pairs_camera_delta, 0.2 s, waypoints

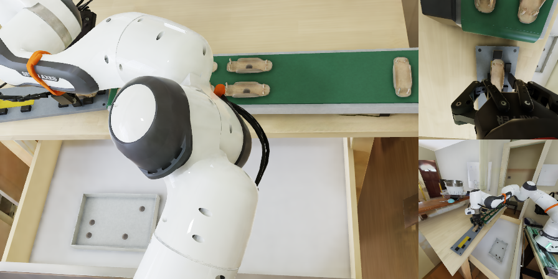R -308 -106 1096, 18 51 84, 2 86 -52, 48. Camera 848, -17 -49 -85

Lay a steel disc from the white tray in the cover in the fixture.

position x=-3 y=-7 z=-1 rotation rx=+0.6 ry=+0.0 rz=-0.1 grip=-1
